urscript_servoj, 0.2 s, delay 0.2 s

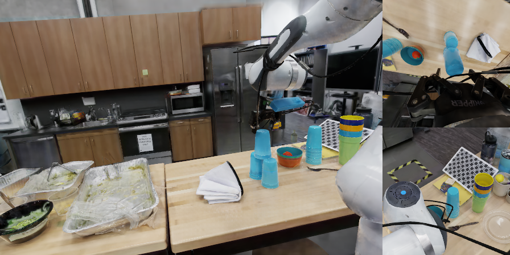R joints 4 -13 -13 -138 4 140 -19, 522 -65 233, 26 5 -96, -13 99 2, 88. Camera -206 426 506, 94 -23 -26, -26 -96 -10
servoj([0.0766, -0.2190, -0.2228, -2.4048, 0.0765, 2.4460, -0.3320])
rq_move(0)

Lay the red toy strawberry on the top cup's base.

servoj([-0.0090, -0.1862, -0.2095, -2.2137, 0.0141, 2.2541, 0.0148])
rq_move(1)
